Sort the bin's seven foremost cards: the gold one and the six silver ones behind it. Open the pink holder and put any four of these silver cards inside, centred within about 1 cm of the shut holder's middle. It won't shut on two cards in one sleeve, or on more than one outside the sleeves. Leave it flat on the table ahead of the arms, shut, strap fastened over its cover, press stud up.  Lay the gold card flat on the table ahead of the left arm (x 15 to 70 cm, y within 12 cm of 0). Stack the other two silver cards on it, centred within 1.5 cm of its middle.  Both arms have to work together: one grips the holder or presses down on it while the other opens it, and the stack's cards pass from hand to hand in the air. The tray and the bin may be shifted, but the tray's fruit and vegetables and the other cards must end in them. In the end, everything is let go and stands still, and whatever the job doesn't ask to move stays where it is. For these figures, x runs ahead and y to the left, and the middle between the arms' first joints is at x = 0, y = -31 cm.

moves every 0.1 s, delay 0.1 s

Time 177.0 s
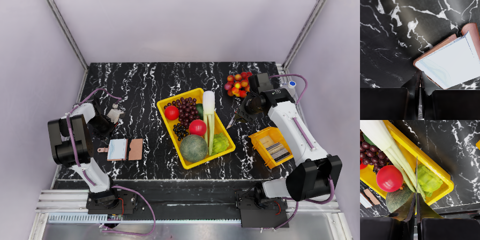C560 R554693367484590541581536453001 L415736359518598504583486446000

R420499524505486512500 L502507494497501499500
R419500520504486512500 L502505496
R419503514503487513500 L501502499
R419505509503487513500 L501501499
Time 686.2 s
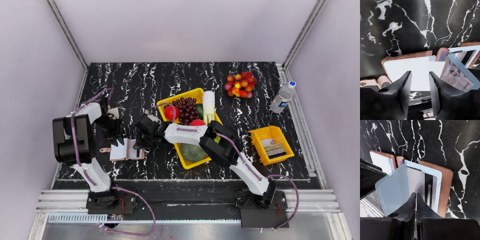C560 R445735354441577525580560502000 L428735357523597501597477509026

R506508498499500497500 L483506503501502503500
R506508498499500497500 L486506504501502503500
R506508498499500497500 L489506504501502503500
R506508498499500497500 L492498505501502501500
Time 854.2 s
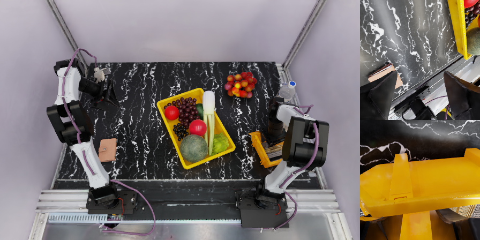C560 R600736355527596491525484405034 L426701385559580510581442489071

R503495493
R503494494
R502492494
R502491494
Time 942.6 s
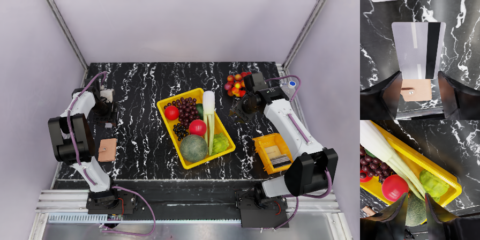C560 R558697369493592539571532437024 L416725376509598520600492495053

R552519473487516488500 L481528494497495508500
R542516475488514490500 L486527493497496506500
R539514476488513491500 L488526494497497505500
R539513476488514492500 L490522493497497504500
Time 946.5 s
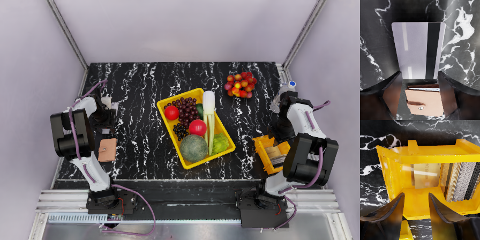C560 R602719351526596496526489404035 L411736374500599517600500500053

L500505502502501498500
L499503504
L499501504
L499499505502501500514
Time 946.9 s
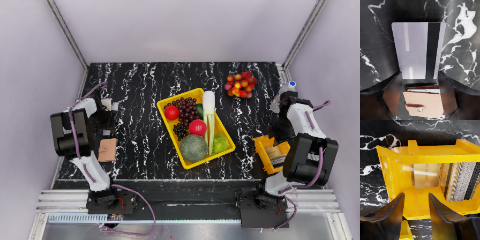C560 R602719351526596496526489404035 L411738373502599516600498501053

L499499505
L499499505
L499499505502501501491
L499499504501501501491
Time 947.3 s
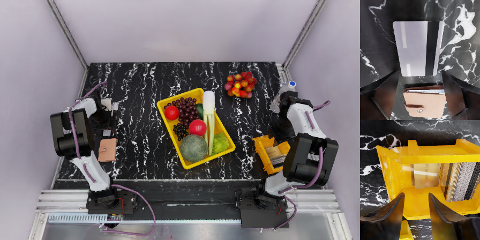C560 R602719351526596496526489404035 L411738373502599517600497501065

L499499503501501501493
L499499502
L499499502
L499499502
L499499502501500500508
L499499502501500500508
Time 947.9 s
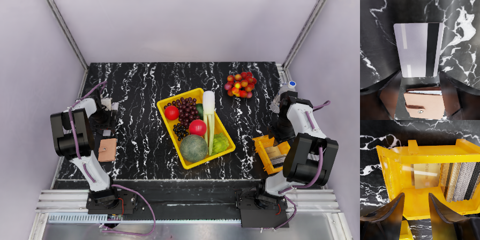C560 R602719351526596496526489404035 L411738374502598517600498500058

L499499502500500500506
hold
hold
hold
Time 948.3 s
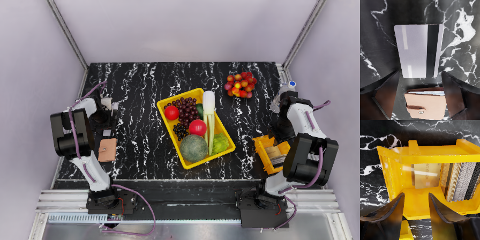C560 R602719351526596496526489404035 L411738374502598518600498500064

hold
hold
L500493499
L500487499
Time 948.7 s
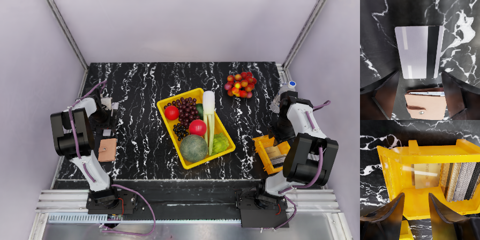C560 R602719351526596496526489404035 L411738374502598518600498500064

L500481498500500500506
L501477498500499500506
L501476497500499500506
L501475497
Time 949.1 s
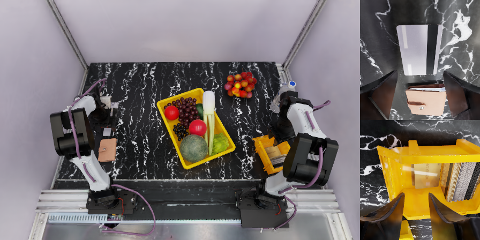C560 R602719351526596496526489404035 L411735375503599517600497500070

L501479497
L501482497
L501485497
L500486499
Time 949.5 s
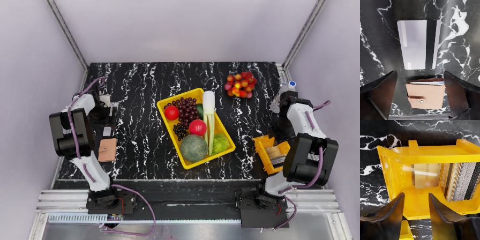C560 R602719351526596496526489404035 L411733374503599515600497500071

L500486500503500501500
L500486500504500501500
L500488501504499501500
L500492501
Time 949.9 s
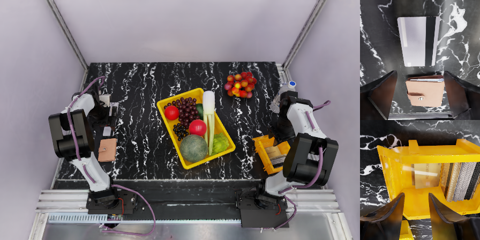C560 R602719351526596496526489404035 L411731374503599517600498500071

hold
L500504498
L501505497
L500505498
L500505498
L500505498
L500505498
L500505498
L500504498
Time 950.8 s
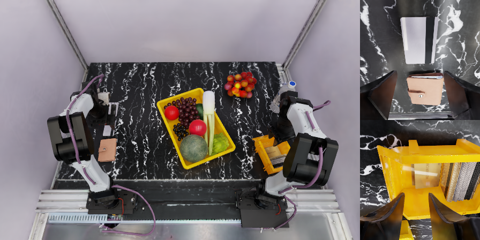C560 R602719351526596496526489404035 L411728375502598519600498500071

L500504498
R501507497 L502498499
R501513495 L505491501
R502520491499500500493 L508480503
R501526487498500500493 L510471507
R502528486498499500490 L511462511
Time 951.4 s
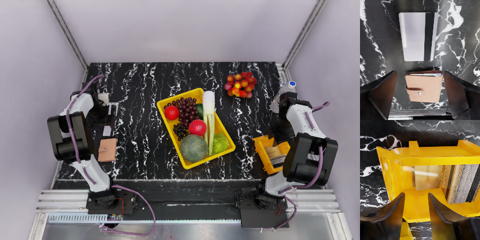C560 R602721351526596496526489404032 L411727374502599517600497502071

R503527487499499500495 L513460511
R504525489499499499494 L513461507
R504524490 L513462505
R504521492 L511466504
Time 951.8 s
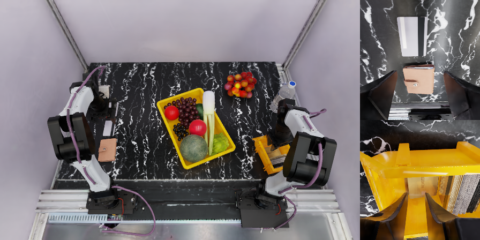C560 R602728348526597495526488404023 L414718377502598518600498501071

R504520492 L511468503
R503516492 L509473502
R502513492 L509477501
R502512492 L507484501
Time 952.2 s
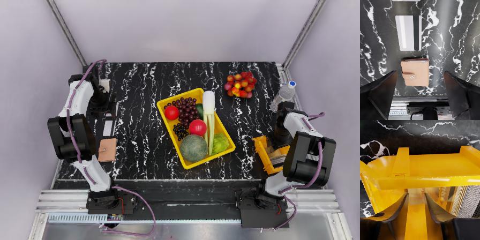C560 R602731348526596497526490404022 L416710379502598519600498502071

R502513491497499500500 L505489501
R501514490497499500500 L504493501
R501515489496499500500 L503494502
R501515490496499500500 L503493504
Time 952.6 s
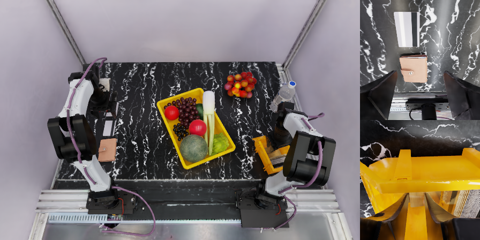C560 R603732348527596498526491404022 L417708378502598517600497502071

R501515490496500500500 L503493504
R501513490497500500500 L502494504
R501511489497500500500 L501496503
R501510490497500500500
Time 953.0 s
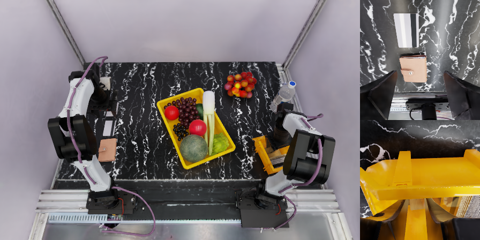C560 R603733348526596497526490404022 L418707379502598518600498501071

R501509490497500500500
R500509490497499500500
R500508490497499500500
R500508489496499500500
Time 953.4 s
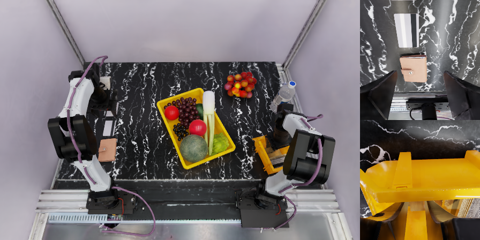C560 R603734348527596498526491404022 L418707379502598518600498501071

R500507490496500500500
R500507490496500500500
R500507490496500500500
R500507489496500500500
R500507489496500500500
R500507490496500500500
R500507490495500500500
R500507490495500500500
R500502490495500500500
R501498490495501500500
R501495491496501500500
R501491494496501500500
R501492494497501500509
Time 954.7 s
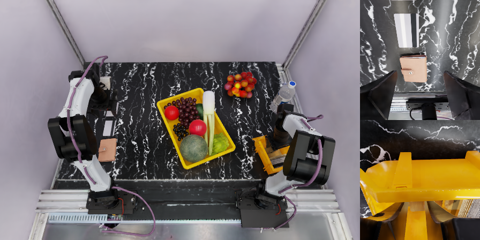C560 R603734348526596499527491404022 L418707379502598518600498501071

R501492495497501500509
R501493498498501500514
R500493502499501500508
R500494504500500500513
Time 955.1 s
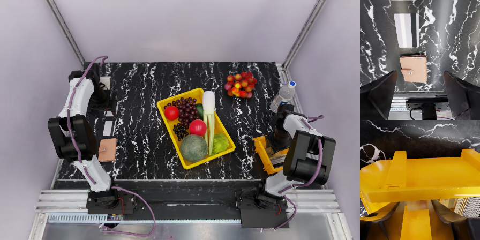C560 R603734347526597496526489404035 L418707379502598518600498501071

R500494506501500500509
R501494507501501499507
R501494507
R501494507
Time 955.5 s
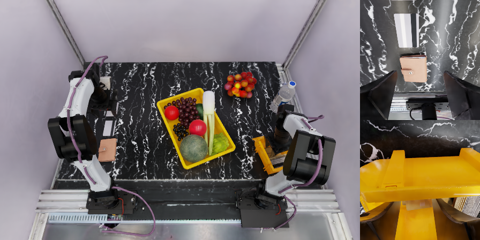C560 R603734346525597496526489404045 L418707379502598518600498501071

R501493507
R501493507
R501494506
R501496504
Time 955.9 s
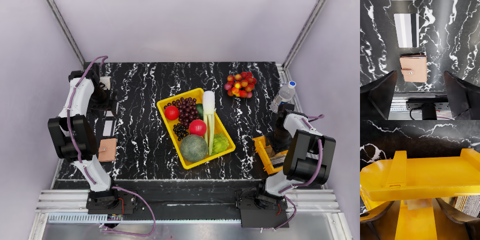C560 R603733348526597496526489404045 L418707379502598518600498501071

hold
hold
hold
R500502500
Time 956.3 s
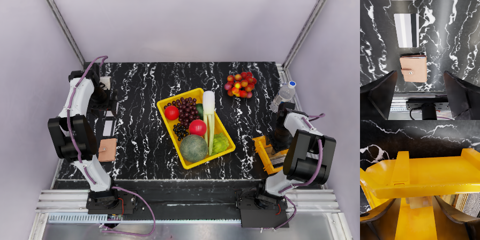C560 R603732348526597496525490404045 L418707379502598518600498501071

R500504500
R500506501
R501507500
R501508499
R501509500
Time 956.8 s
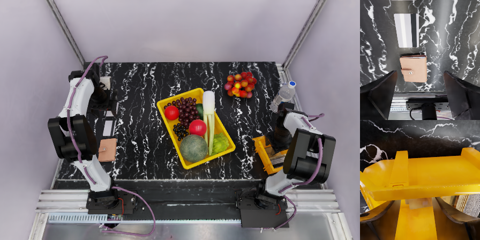C560 R603733348525597495525489404045 L418707379502598518600498501071

R501509499
R500508498
R500507497
R500507496
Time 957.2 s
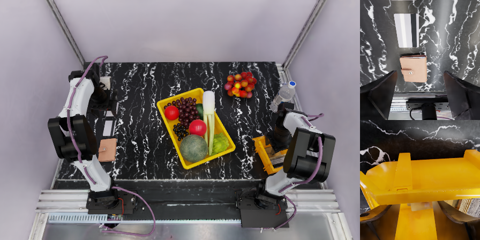C560 R603734349526597496524489404045 L418707379502598518600498501071

R499507496
R499507496
R499506496
R500503497
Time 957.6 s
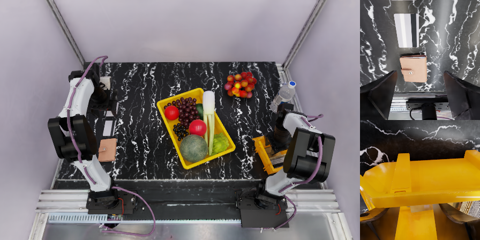C560 R603735348526597496525489404045 L418707379502598518600498501071

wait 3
R501502500
R500503500
R500503500
R500504500
R500504501
R500504502
R500504502
R500504504
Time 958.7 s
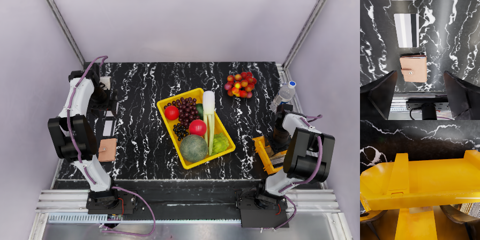C560 R603735348526596495525489404046 L418707379502598518600498501071

R499504504
R499504505
R499504506500500501495
R499504507500500501495
R499504508500501501495
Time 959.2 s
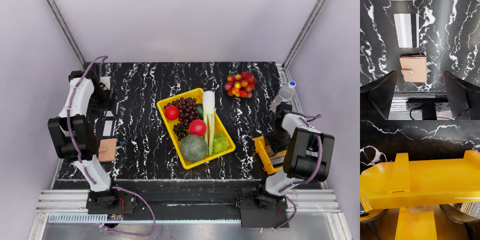C560 R603735348527596495526488404044 L418707379502598518600498501071

R498504511
R498504511
R498504511503501502500
R498503511503501502500
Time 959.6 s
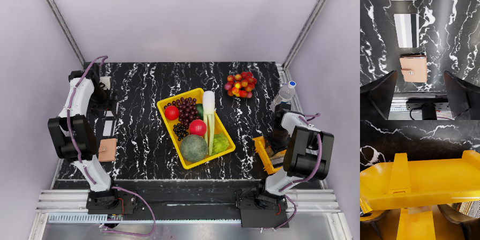C560 R603735347528596493526485405042 L418707379502598518600498501071

R498503511503502502500
R498503511503502502500
R498503511503502502500
R498504511503502502500
R498503511503502502500
R498503511503502503500
R498503511503502503500
R498503511503502503500
R498503511503502503500
R498503511504502503500
R498503511504502503500
R498502512505502503500
R497501513506501503500
R497501513506501503500
R497501514506502503500
R497501515506502503500
R497501515506502503500
R497501516506502503500
R497500516506502503500
R496500517506502503500
R496500517506502503500
R496500517506502503500
R497500517507502503500
R496500517507502503500
R496501517506502503500
R496501517506502503500
R496500517506502503500
R497500517507502503500
R496500517506502503500
R496501517506502503500
R496500517507502503500
R496500517507502503500
R496501517506502503500
R496500517506502503500
R497500517506502503500
R497499517506502503500
R496499517507502503500
R496498517507502503500
R496498517507502503500
R496498517507502503500
R496498517506502503500
R496498517506502503500
R496498517506502503500
R496498517507502503500
R496498517507502503500
R496498517507502503500
R496498517506502504500
R496498517506502504500
R496498517507502503500
R496498517507502503500
R497498517506501503500
R497498516506501503500
R498498512505500502500
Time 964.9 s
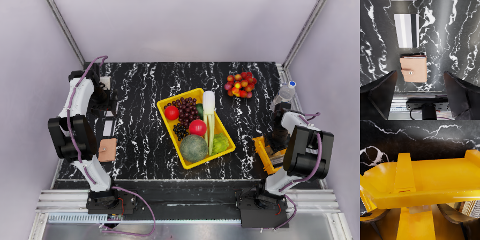C560 R602735349527596494525487404041 L418707379502598518600498501071

R499499505
hold
hold
hold
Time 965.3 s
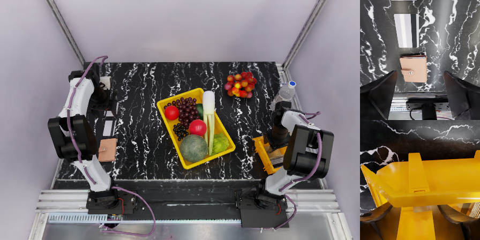C560 R602735351526597497525490404041 L418707379502598518600498501071

R501500499
R501500498
R501500497500499500493
R501500496500499500493
R501501496500500500494
R501502495
R501502495
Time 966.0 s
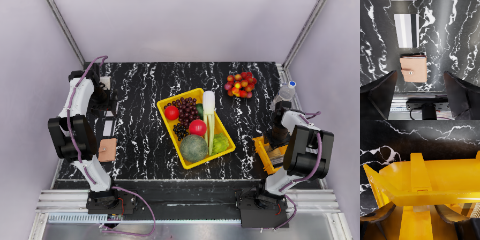C560 R602735352526597498525491404035 L418707379502598518600498501071

R500503495
R500503496
R499503496
R499503497
R499503498
R500503499
R499502500
R499502501
R499502502
R499502503
R499502504
R499502503
R499502502
R499502501
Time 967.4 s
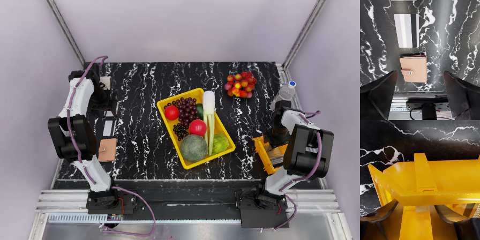C560 R602735353526597499526492404035 L418707379502598518600498501071

R499502501
R499502501
R499502500
R499502499
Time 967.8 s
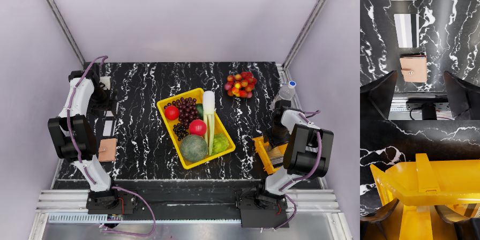C560 R602735353526597499526492404035 L418707379502598518600498501071

R499502499
R499502499
R499502499
R499502499
R499502499
R499502499
R499502498
R499502498
R499497498
R499493497500500500500
R500492495501500501505
R500491493501500501505
R500491491501500501510
R500492488500500500507
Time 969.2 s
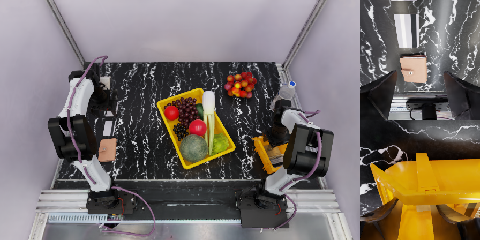C560 R601734354525597500525493404039 L418707379502598518600498501071

R500493485500499500511
R501495481499500500507
R501496479498500500511
R502497478497500500507
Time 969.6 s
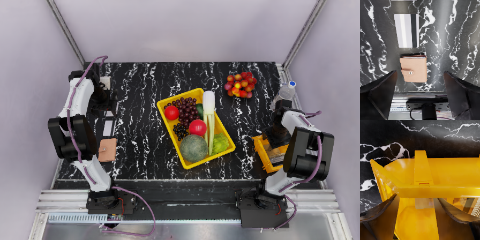C560 R601733354524597503525497403051 L418707379502598518600498501071

R502498476496500499511
R502498476496499499507
R502498477496499499505
R502497479496499499500
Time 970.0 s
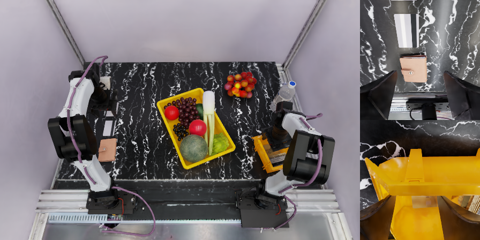C560 R601733353524597504525498403062 L418707379502598518600498501071

R502498480495499499500
R502498479494499500500
R502498479494499500500
R502499479494499500500
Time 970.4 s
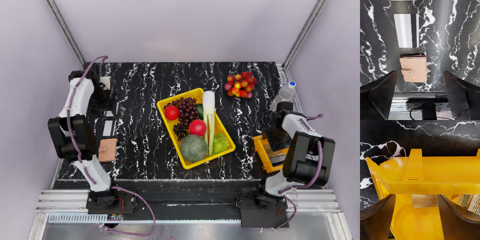C560 R601733353524597506525499403062 L418707379502598518600498501071

R501499480494499500500
R500499484494498500500
R500500488495499500500
R501500494497499499500
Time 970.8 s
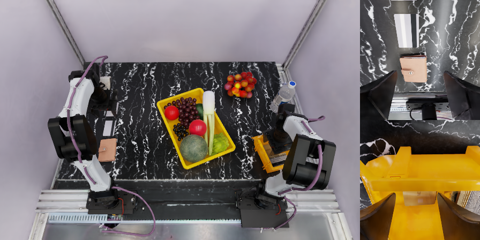C560 R601732349524597503525497403062 L418707379502598518600498501071

R502500497
R502500499
R502500500
R502500500
R502500500
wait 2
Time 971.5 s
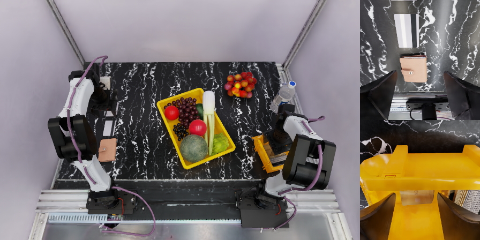C560 R601732348524597502526495404062 L418707379502598518600498501071

hold
hold
hold
hold
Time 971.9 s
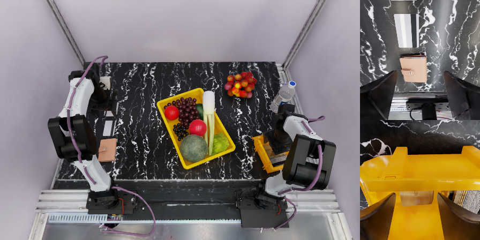C560 R601732348525597501526495404062 L418707379502598518600498501071

hold
R499503500
R500505500
R500508500
R500509501
R499510501
